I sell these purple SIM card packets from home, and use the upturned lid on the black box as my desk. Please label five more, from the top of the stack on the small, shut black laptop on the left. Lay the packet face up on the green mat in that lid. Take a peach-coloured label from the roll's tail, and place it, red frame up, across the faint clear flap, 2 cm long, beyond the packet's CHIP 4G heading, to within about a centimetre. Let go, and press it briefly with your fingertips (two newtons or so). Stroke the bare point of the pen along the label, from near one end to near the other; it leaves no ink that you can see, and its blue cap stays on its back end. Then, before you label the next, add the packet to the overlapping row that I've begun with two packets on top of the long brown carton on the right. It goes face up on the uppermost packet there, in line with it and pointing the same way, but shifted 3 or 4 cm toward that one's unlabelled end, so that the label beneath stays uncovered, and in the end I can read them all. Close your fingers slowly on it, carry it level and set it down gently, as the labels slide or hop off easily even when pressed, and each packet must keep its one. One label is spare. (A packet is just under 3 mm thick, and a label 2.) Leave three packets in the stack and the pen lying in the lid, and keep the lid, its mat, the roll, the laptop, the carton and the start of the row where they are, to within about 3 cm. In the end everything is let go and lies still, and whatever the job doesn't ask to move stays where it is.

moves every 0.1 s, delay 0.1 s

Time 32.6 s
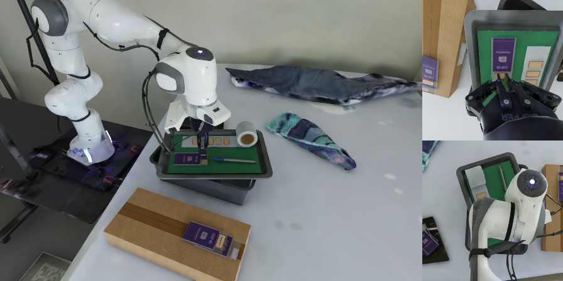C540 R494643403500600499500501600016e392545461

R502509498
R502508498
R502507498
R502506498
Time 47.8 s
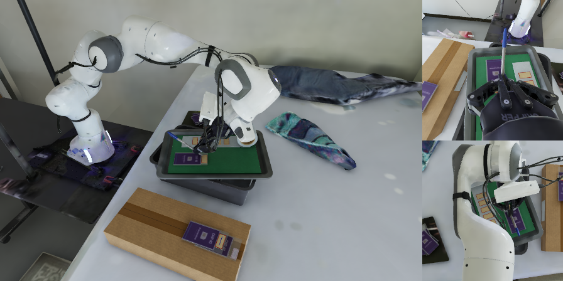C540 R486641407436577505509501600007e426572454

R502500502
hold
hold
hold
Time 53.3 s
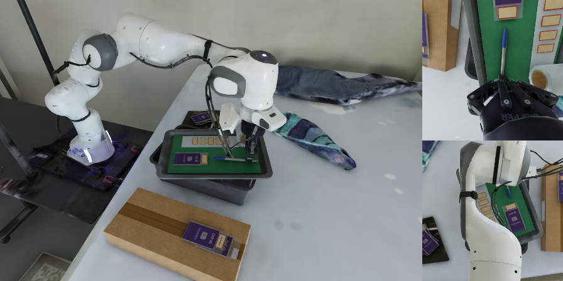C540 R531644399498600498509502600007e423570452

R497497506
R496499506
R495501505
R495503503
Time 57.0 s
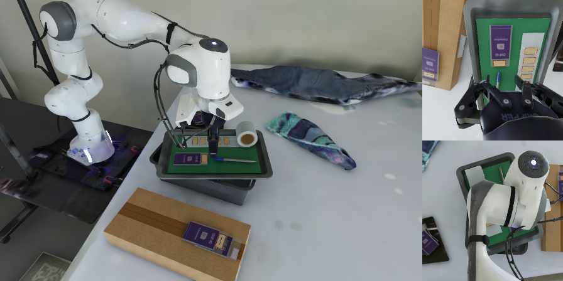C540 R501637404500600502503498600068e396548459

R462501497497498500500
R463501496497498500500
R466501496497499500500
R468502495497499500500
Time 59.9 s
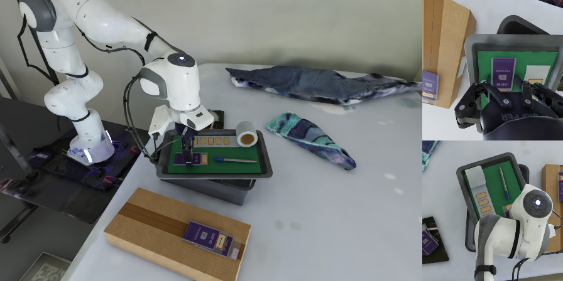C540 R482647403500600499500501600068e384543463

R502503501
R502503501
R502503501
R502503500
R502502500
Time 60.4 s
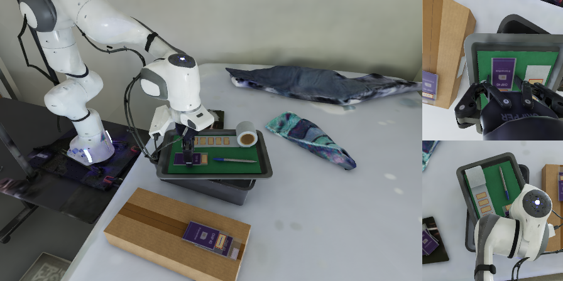C540 R482648403500600499499501600068e384543462

hold
hold
hold
R501499500500501500495
R501499500500501500495
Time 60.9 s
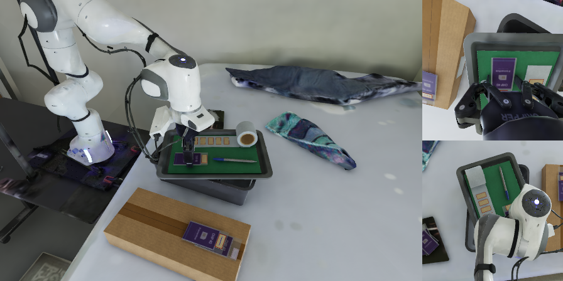C540 R483648403500600499499501600067e384543462

hold
hold
hold
hold
hold
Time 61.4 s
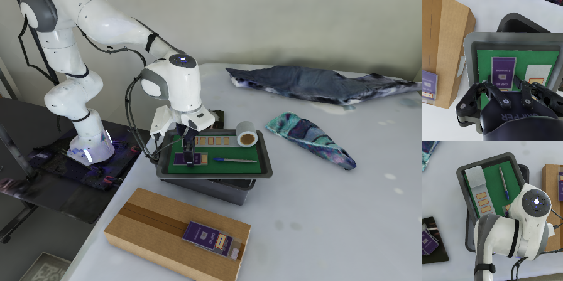C540 R483648403500600499500501600062e384543462

R500501500
R500501500500500501495
R500501500500500501495
hold
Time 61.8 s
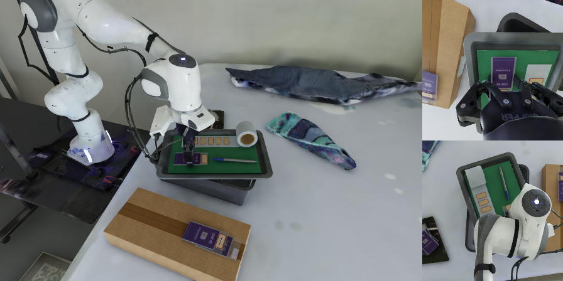C540 R483648403500600499500501600062e384543462

R499502500
R499502500500500501489
R499502500500500501489
R498502500500500501490
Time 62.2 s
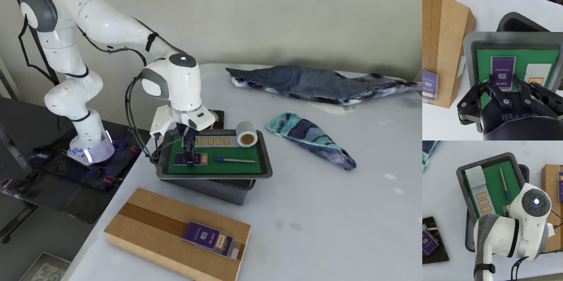C540 R483647403500600499500501600056e384543462

R498502500500500501491
R498502500500500501491
R498501500
R498498500
R498495500
R498490500
R498485500
R499477500
R499471501
R499472490501501500490
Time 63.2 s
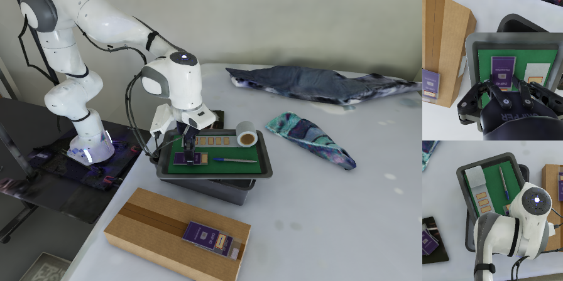C540 R483646403500600499501501600056e385543462

R499475480501503500490
R499479467501505500490
R501484458501507500490
R503488458501507500490
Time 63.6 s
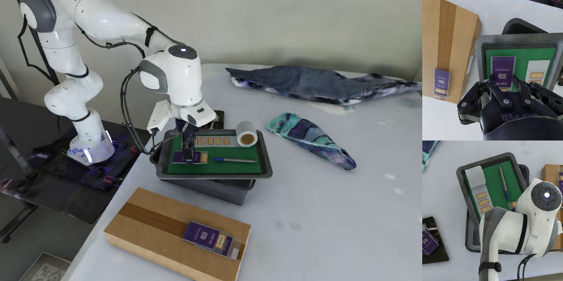C540 R483640397500600498504502600056e385543461

R505491457502507500490
R507491457502507499490
R509490457503508499490
R510491456503508498490
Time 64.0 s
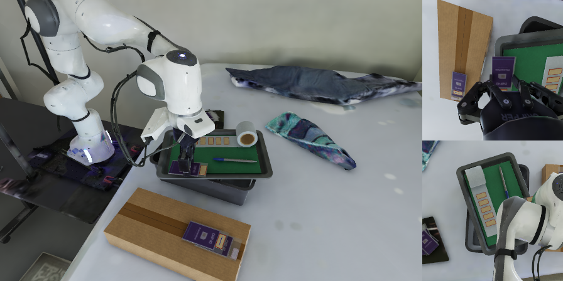C540 R483639382498600496512504599056e391546457

R511492455504509498490
R511493455504509498490
R511497455504509498490
R512500455503508498490
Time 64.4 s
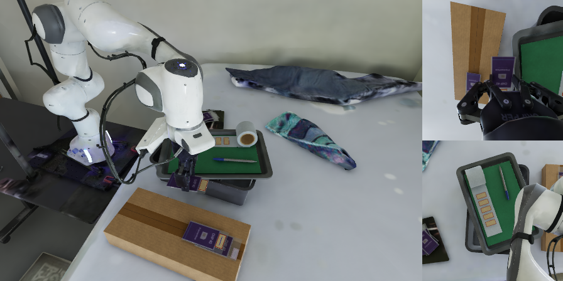C540 R484639368498600497522504598056e398550451

R512502456503508498490
R512506457503507497490
R512510457503506497490
R511510461503505497490
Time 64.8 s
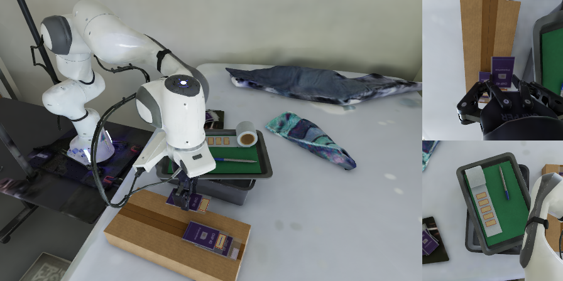C540 R485642354497600496530504595056e405557444

R511510463503504497490
R511508466503503497490
R510503475503502497490
R509502485503501497490
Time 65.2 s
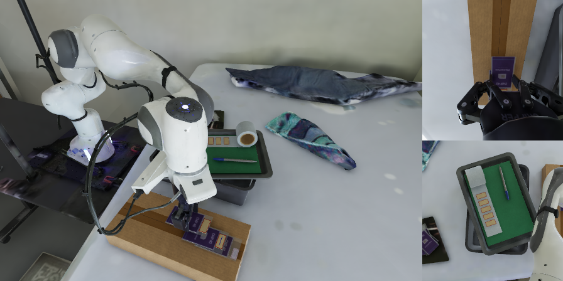C540 R486649344497600497535504594056e410565438

R508502494503500496490
R507500499503499496490
R506499501503499496490
R506497500503499496490
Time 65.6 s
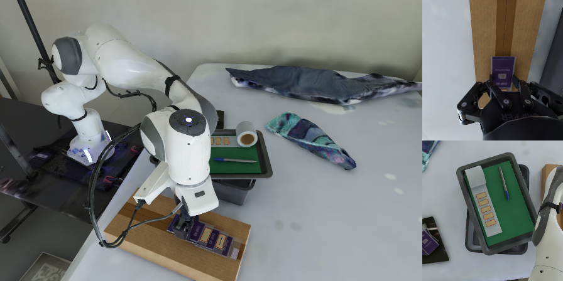C540 R486653341496600497536504593056e412568435

R506496500503499495490
R507494500502499495490
R506493499502499495490
R506492499502499495490
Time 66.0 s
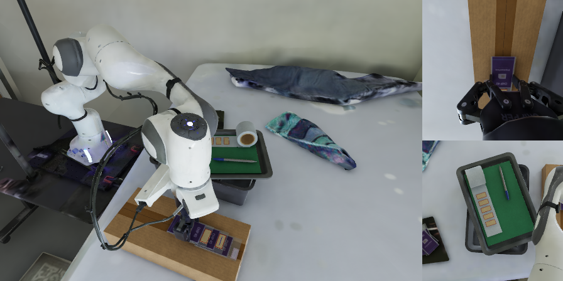C540 R486654341495600498536504593056e413569434

R506492499502499495490
R506492499502499495490
R507492499502499495490
R505493498501499495490
R503495499501499497490
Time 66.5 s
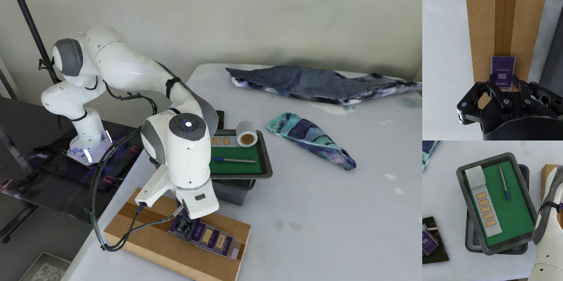C540 R487654341497600499536502593056e413569434

R501498500
hold
R501502502
R501503502
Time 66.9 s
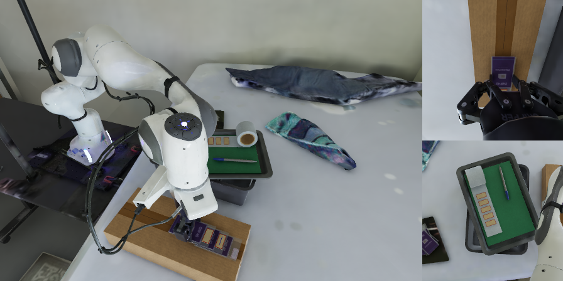C540 R488653340499600499535501594056e412569434

R501505502
R501506502
R501507502
R501508502
R501508501
R501508501
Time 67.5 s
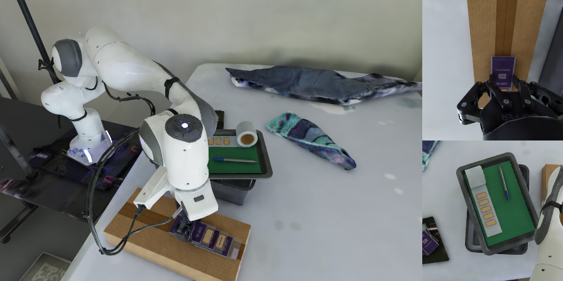C540 R488654341499600500535501594056e412570434

R501508501
R500508501
R500509501
R500509502
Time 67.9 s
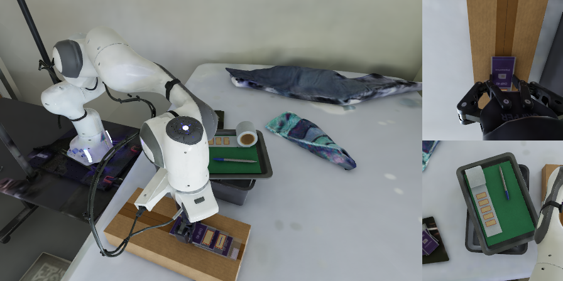C540 R488655340499600500535501594056e413570433

R500508502
R500506503
R500505503
R500504503
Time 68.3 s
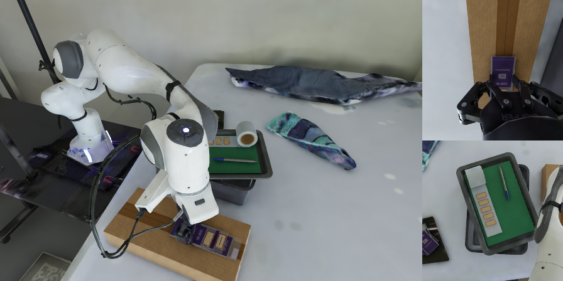C540 R488656340499600500535501594056e413570433

R499504503
R499504503
R498502503
R498502503
R498502503
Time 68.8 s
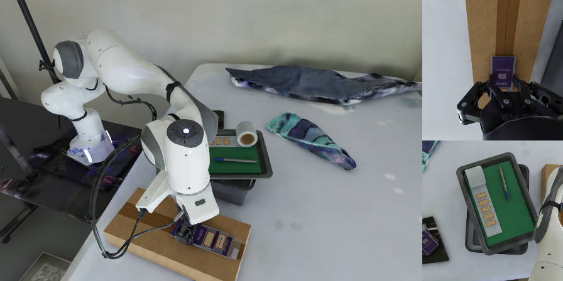C540 R488657340499600499535501594056e413570433

R498502503
R498501503
R498501503
R498501503
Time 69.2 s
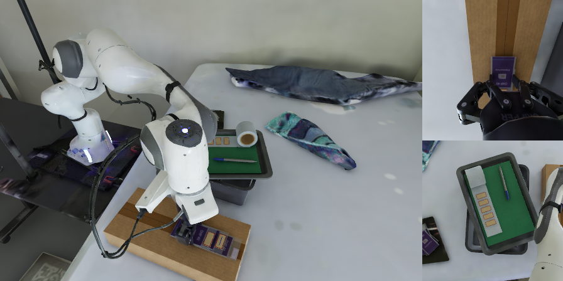C540 R488657340500600499535501594056e413570433

R498501503
R498501502
R498501502
R498501501
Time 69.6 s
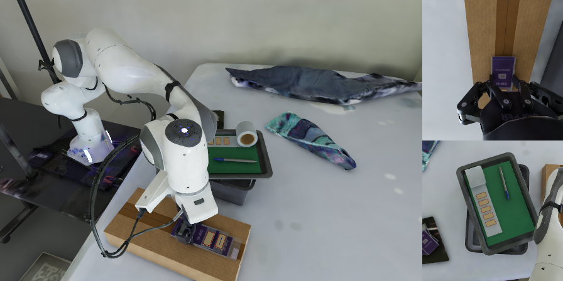C540 R488657341500600499535501594056e413570434

R499501501
R499500500500500501514
R500498499500500501506
R500498499500500501506
R501496497
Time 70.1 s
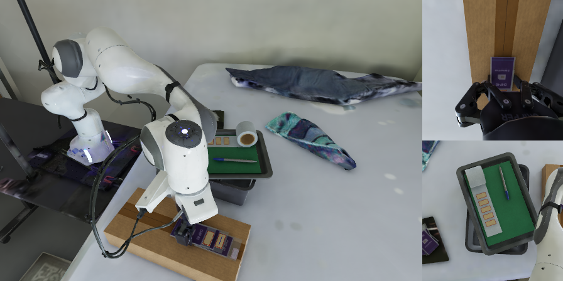C540 R488658341500600500535500594063e413570434

R501493495
R501492494
R501492494
R501492494
R501492494
R501492494
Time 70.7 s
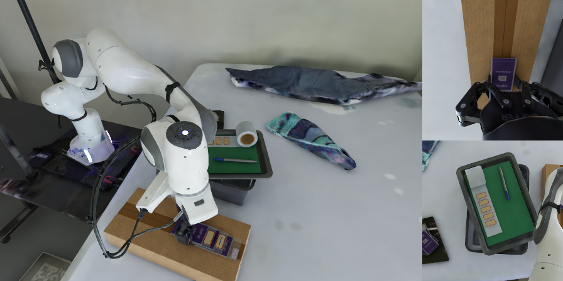C540 R488658342500600500535500594061e413570434

R501494496
R500496497
hold
R499501499
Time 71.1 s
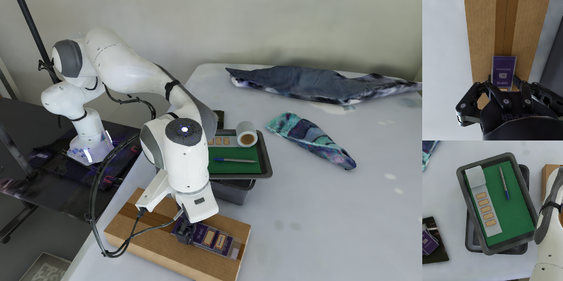C540 R489656341500600500535500594061e412570433

R499502499
R499502499
R500502499
R501502499
R501502499
R501502499
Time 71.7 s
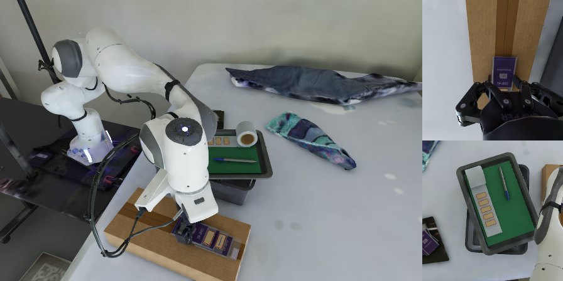C540 R488656341499600500535501594061e412570433

hold
hold
R502500500500500499508
R501500500500500499508
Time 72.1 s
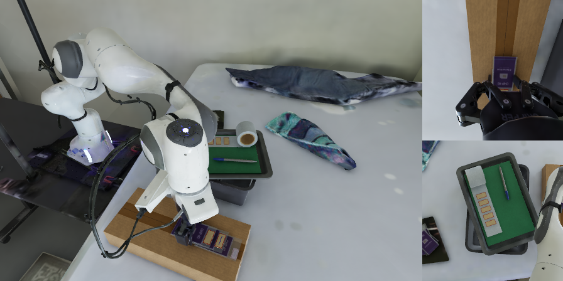C540 R488656340499600500535501594062e413570433

R501496500500500499506
R501491500
R501483501
R500477502
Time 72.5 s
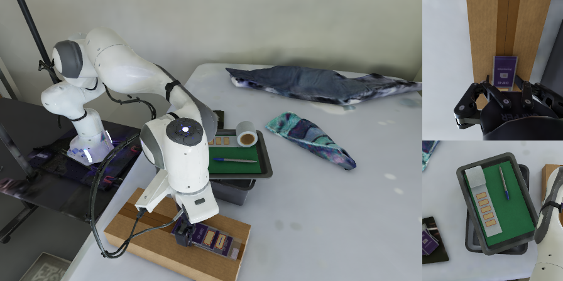C540 R488655340500600499535501594069e413570433

R500466506
R499456510501499500500
R498457524501497500500
R497462536501495500500
